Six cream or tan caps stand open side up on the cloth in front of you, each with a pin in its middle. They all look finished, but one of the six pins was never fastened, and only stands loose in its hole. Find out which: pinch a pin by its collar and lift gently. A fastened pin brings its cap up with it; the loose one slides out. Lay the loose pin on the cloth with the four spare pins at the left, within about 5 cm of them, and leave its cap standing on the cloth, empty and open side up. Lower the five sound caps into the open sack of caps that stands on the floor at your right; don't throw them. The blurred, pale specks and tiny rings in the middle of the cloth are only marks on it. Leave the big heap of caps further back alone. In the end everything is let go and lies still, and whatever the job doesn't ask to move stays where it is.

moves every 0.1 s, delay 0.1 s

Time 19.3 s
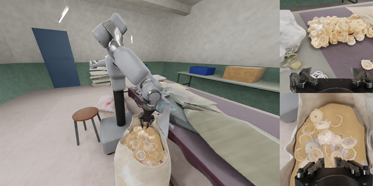C523 R509612359491598519599508506021e456478375 L463568629580559498500496400088e333530573

R501464545502494499500
R501465545502494499500
R500466546502495498500
R499466545502495498500
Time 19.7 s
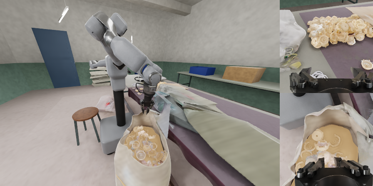C523 R510596377491598520599506514021e447469380 L463568629580559498500496400088e333530573

R499466545502494499500
R500467545501495499500
R499467545501495499500
R498467545501494499500
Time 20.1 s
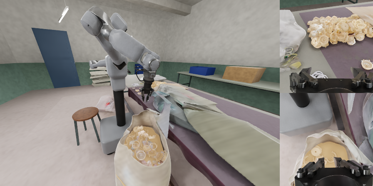C523 R510582396491597522598504522021e440462386 L463568629580559498500496400088e333530573

R498468544501495499500
R498468544501495499500
R498468544501495498500
R498469543501495498500e492482520
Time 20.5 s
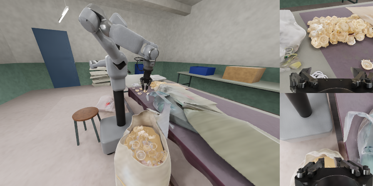C523 R510569413490597523596503528021e436458391 L463568629580559498500496400088e333530573

R498469543501495499500e496478524
R497469542501495499500
R498482523500497499500
R499496504e496497505
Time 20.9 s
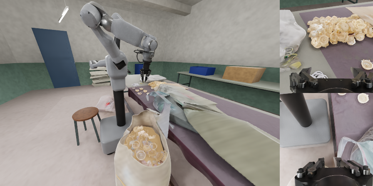C523 R510555433490596525593500536021e434451399 L463568629580559498500496400088e333530573

R499500498e497498503
R499499498
R499499498
R499499498
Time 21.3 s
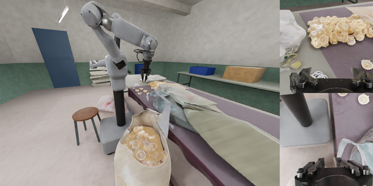C523 R509555434490597524593500536021e434450400 L463568629580559498500496400088e333530573

R499500498
hold
hold
hold
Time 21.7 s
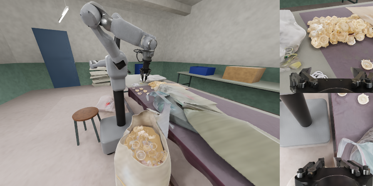C523 R509555433491597524593500536021e434449400 L463568629580559498500496400088e333530573

hold
R502500501e501499501
R508499505500501499500e507494505
R516498511500501498500e514487510
R523498517499502498500e523481516
R530499523499502497500e532477521
R535502529499502497500e539476526
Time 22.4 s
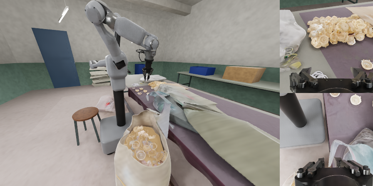C523 R517554439494597524594497534021e441444405 L463568629580559498500496400088e333530573

R538507536499502497500e547476530
R539514543500501497500e554479534
R537521549e560483537
R534528555500501499500e565490539
